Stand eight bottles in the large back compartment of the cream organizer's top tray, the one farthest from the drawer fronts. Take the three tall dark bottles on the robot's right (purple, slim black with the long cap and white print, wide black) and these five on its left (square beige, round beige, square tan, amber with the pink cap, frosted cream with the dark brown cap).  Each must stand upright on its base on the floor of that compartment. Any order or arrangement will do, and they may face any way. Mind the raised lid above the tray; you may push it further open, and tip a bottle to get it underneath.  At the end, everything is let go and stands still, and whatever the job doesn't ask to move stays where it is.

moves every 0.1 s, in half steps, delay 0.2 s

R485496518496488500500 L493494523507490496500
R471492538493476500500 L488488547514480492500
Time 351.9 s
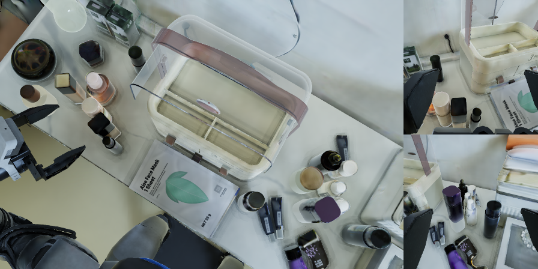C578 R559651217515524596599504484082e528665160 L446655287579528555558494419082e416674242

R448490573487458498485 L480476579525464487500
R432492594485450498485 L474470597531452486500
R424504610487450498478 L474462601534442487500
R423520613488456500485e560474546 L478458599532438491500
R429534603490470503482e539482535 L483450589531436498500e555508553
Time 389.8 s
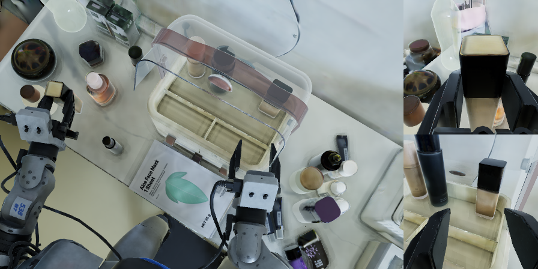C578 R522666283512514598599498488050e547667203 L436674309520514597598503480031e414672223

R549502403514514501511 L610406435516570488490
R539498414516516500511 L609408433517570485490
R526506426513518499514e462482413 L608426438513566483490
R517516431510520497508e459490431 L606440447510562482490
R515530447505520497511 L604462468507546484490
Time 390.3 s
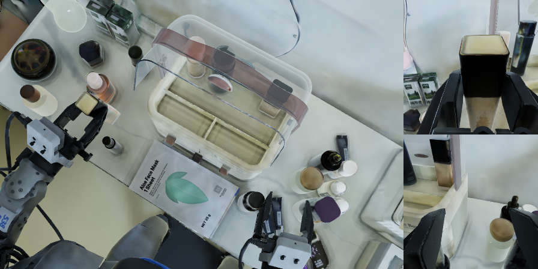C578 R536671261525512596597499475061e546661175 L459654296566500575575503434031e410665224

R518542459502522499507 L603480485502534487490
R530564473497524502507 L593498508495514491490
R540580476492526502500 L583512525492498498490
R542584480490528503500 L573526533488486503490
R536578483490526503500 L566536537487480505490
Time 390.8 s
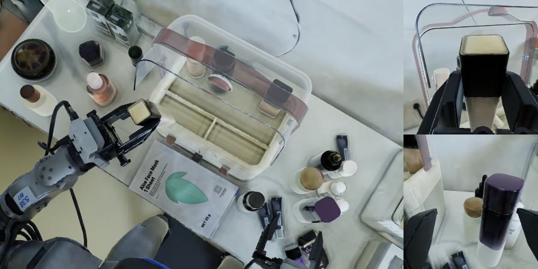C578 R542680252542510590591499458075e538663166 L483645291585487551552504415031e411666242

R519550489495516503500 L559544537485480509490
R505526492497506502500 L555548535486480511490
R492510495 L555550535486480515490
R490506499 L557550534486480515490
R490504499 L555548535486480515490
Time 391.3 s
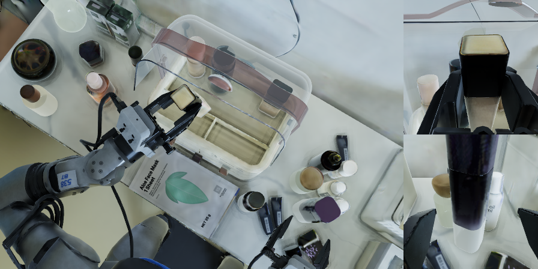C578 R550691250554514583584497446076e534669167 L498647297579490561561501421031e422668260

R492504498 L555546535486480515490
R492504498 L554542533489480516490
R495502499 L554538533489480516490
R496500498 L553536534489478516490
R497500499 L551532535489476516490
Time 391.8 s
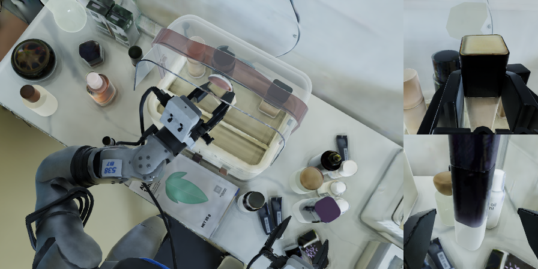C578 R549691249554515583584497446076e534669167 L511653303571501571571499429031e439671270

L544530534490478515490
L538526536492478514490
L528520535493480511490
L526514531494484510490
L512518521497490507490
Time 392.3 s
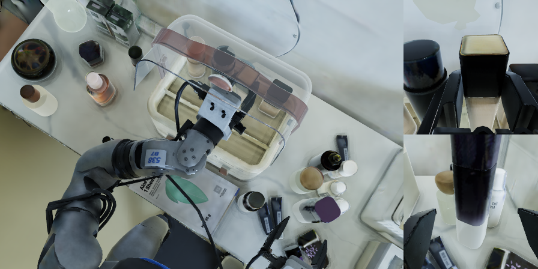C578 R548691249554515583584498446076e534669167 L521659310559513580581500441031e454672272

L508524509500494504490
L503524501
L505524497
L505510497
L506500499
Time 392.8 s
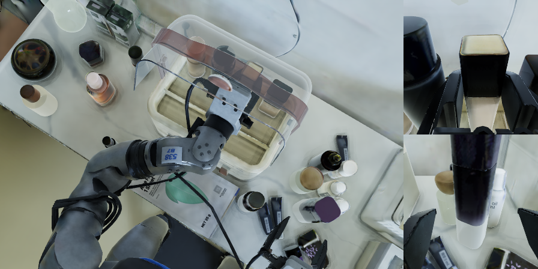C578 R548691249554515583584498446076e534669167 L522666313552518584585502447031e458673272

L508500498
L508500498
L506500499
L505500497
L505500497
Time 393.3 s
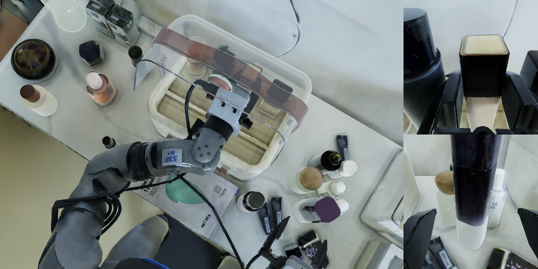C578 R548691249554515583584498446076e534669167 L522666313552516584585502447031e458674271

L503500498
hold
hold
hold
R510504517 L502500499498500501514
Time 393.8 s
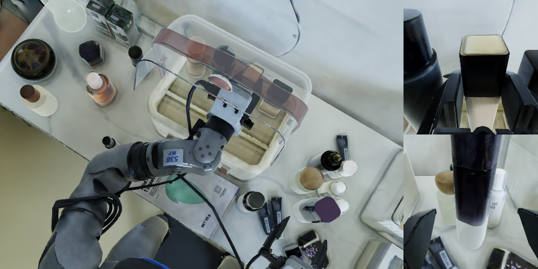C578 R548691249554515583584498446076e534669167 L523666313552516584585503447031e458673271

R520508534500504500500 L502500499500500500509
R530514543 L500500500499500498506
R532520539
R529518529
R525514522
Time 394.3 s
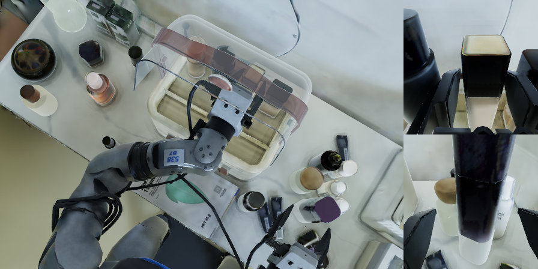C578 R551692256554513583584498445076e535672172 L523666313552517584584503447040e458673271

R517510513 L490498487
R514506508 L482498474
R509502504500502500479 L473494467
R508500502500502500479 L472492468
R505498501500500500468 L463492473
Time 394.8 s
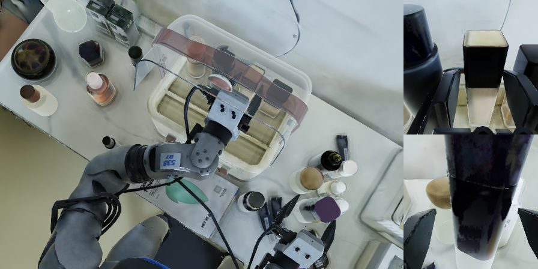C578 R554694260555515582583498445072e536674176 L521666310552517583584502446040e456674270

R505498501500500500479 L456494477
R505498501500500500488 L436496487500498500500
R505498501500500500490 L425496491499496498500
R504484500500500500490 L419496497
R504470500502502499490 L423494499499496498500
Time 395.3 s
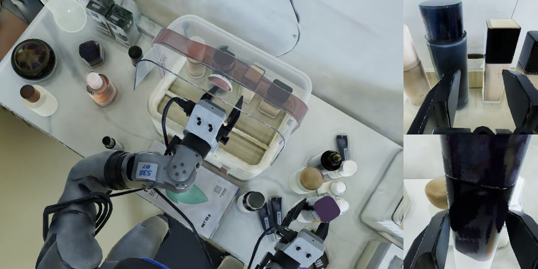C578 R555695260555515582583498445047e536674176 L511666305551517584585503447040e448676268

R503450501 L452490501e460500484
R499436503 L481490500e488504491
R501450502 L497496499
R499472503e498500497 L497502502
R501486502e493506497 L498504501
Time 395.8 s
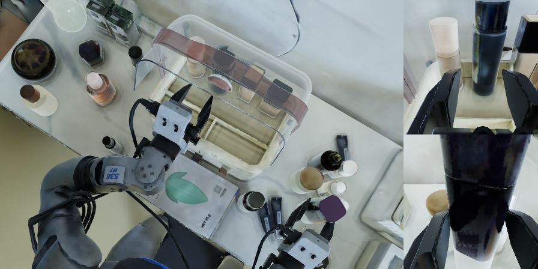C578 R555688260555516582583497445047e538672175 L499665305549517585586501450040e438676266

R501490502 L498504501
R501488502 L498504501
R501490502
R501492502
R501494502
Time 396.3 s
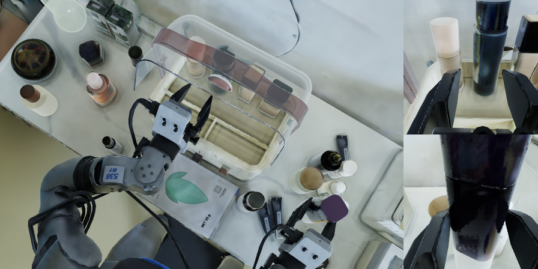C578 R555687260555516582583498444047e538672175 L499665305549517585586501450040e438676265

R500496500
hold
hold
hold
hold
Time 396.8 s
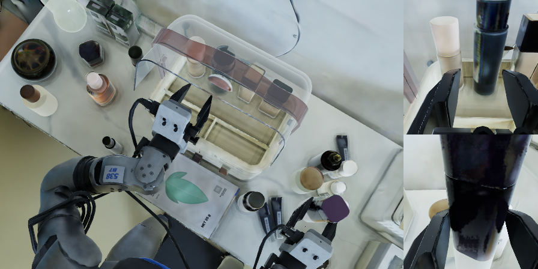C578 R555686260555515582583498444047e538671175 L499666305549518585586501450040e437676265

R486476492504490495490 L475502501500498500500
R471450487509480492490 L451502504500496500500
R459424490516470488490 L431498506501494497500
R453410500523466488490 L430490507503494493500
R449396507528460488490 L425490507503492493500
R443386510532458488490 L424488510505492492500
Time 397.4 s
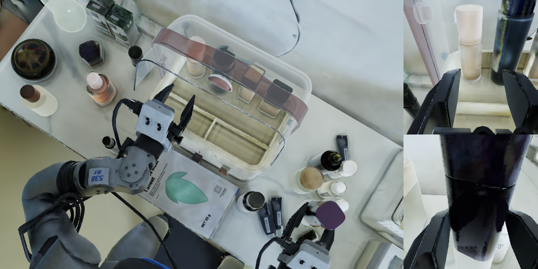C578 R550678258546508589589497455047e540666171 L490668306546520587588503453040e429674261

R438378513536454490490 L414488512505492492500
R437378512535454493490 L406488514508490493500
R435398508532456495490 L390494514509486495500
R431416506528458497490e509498511 L382500512510486494500
R416450508522456501490e503524521 L366514510510484497506
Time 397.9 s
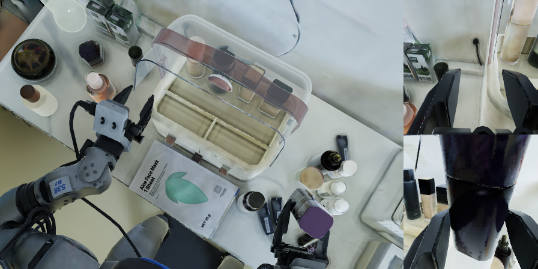C578 R537653260514483598599496485047e544658170 L470672307540522589591500459040e414670246

R402470512518452503490 L362518507512486500506
R397498531504458502490 L361526501510486501508
R402516547494466501490 L361532497508486502505
R411530576483478499490 L362536491508486502506
R421538598477488497490 L365540487507488503500
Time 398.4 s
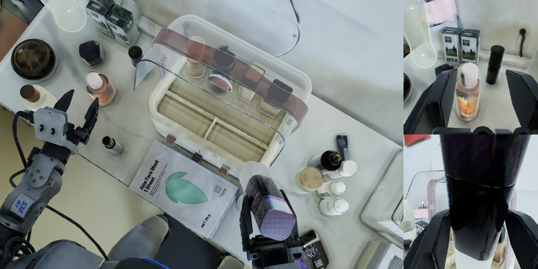C578 R516641263482466592598496517047e546664179 L441679308530519593595498469048e410667225

R436546615474498495490 L378538486505488504500
R447552618474502495490 L390538487505488504500e515518491
R460550612475504494490 L409532489502488503500e513522499
R470546606480506493490 L419532490502490503500
R479538589484506493490 L448518491500494504500
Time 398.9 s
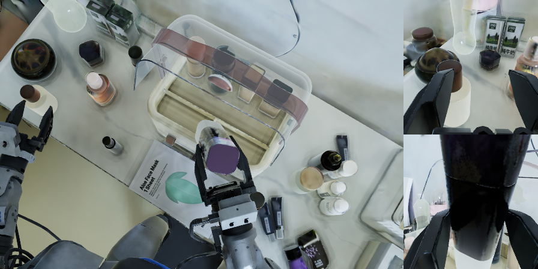C578 R500644283474474593597496526047e543672207 L416687306522515596597498478052e413669219

R483532577488506495490 L470508492500496504500
R484526568490504494490e464498545 L487500494
R484520563492504495490e463496543 L491498493
R488514558492504495490 L492498495
R494512557491506496490 L492496495
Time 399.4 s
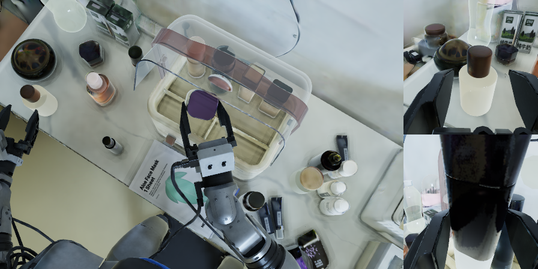C578 R495652301476484596597496524047e535672221 L409691305519514597598499481052e414672219

R490512550489504497490 L495498496
R491516547487504498490 L497498499
R490518541485504498490
R487520538480502498490
R486518531478502499490
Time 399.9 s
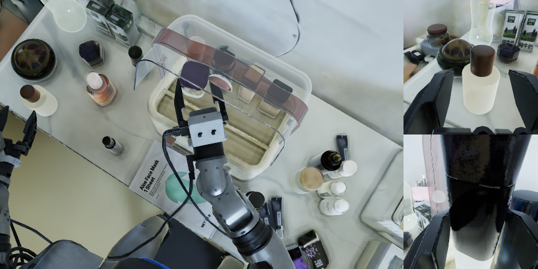C578 R493656311480492598598495520047e529670228 L408691304518515597598500481052e414671219

R487518529478504499490
R487516524478504499490
R488514523480504498490
R491516517483504499490
R491518512486504499490
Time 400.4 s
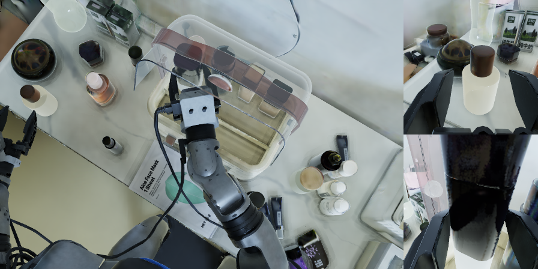C578 R491661317482507598598497518047e525666234 L408690304519515597598500481052e414671219

R492522507493502500490
R492522502
R491510501
R490502499
R491498501
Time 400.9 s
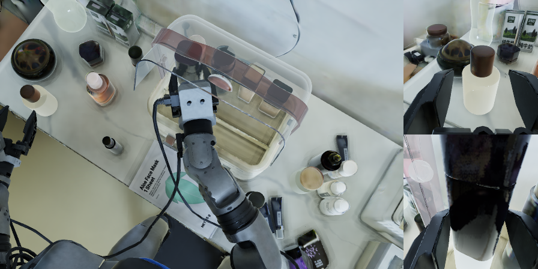C578 R491666319486515598599499515047e523666235 L408690304519515597598500481052e414671219

R491498501
R491498501
R491498501
R491498501
R494498501
R496498500
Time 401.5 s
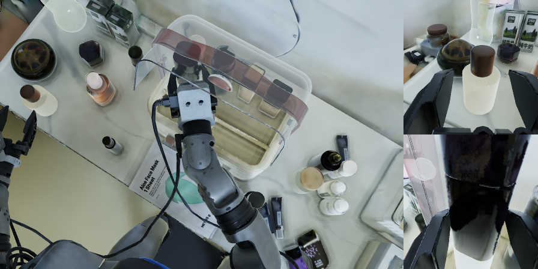C578 R490667319485514598599498515047e522666235 L408690304519515597598500481052e414671219

hold
hold
hold
R500502500500500500514 L506506518
R500504500500500500511 L512512535
R500504500500500500507 L514516547
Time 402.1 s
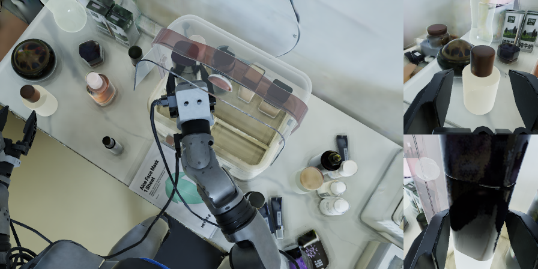C578 R490667319485514598599498516048e522666235 L408690305519515597598500481052e414671220

R502506499 L511522547
R503506501 L506518538
R503506501 L506516529
R506506487 L506512518
R507502473 L505510513
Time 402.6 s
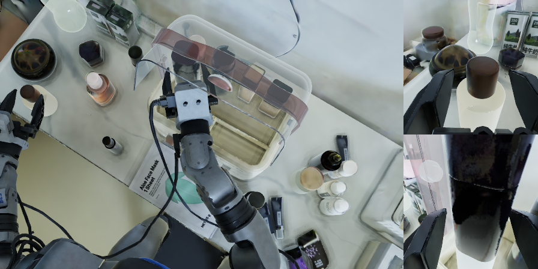C578 R489666319484514598599498516057e522666235 L411692314519514597598500481052e415674228

R509498460 L504506507498500501484
R510498459 L505502504500502500485
R517498458 L507502503500502500472
R524498458 L507500503500502500480
R534496447 L507500503500500500489
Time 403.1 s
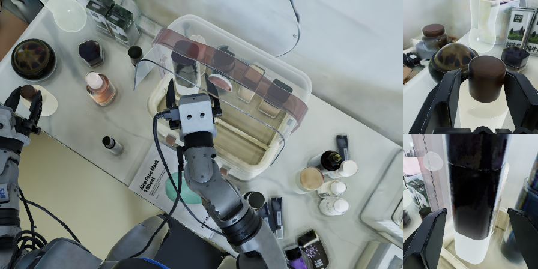C578 R491666313485514598599498516057e526669231 L410694316518515597598500481034e415675230

R543494439498498501500 L505500501499502498490
R546492436 L505486501499502498490
R540492439498498501500 L503472501499500498490
R523492461 L500452500
R510496482e502508487 L498434504506498499490
